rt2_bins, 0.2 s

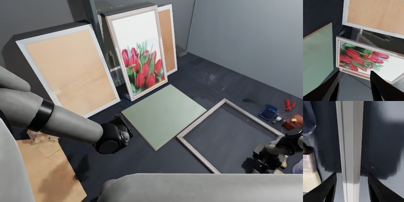R 347 -473 22, -11 -11 -99, 77 63 -15, 43. L 446 199 237, 88 24 -42, 28 45 85, 42. Base. Camera 64 60 751, 69 0 -72, 0 -100 0

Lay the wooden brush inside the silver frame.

0 127 127 128 128 128 128 129 128 128 128 128 128 128 137 128 128 128
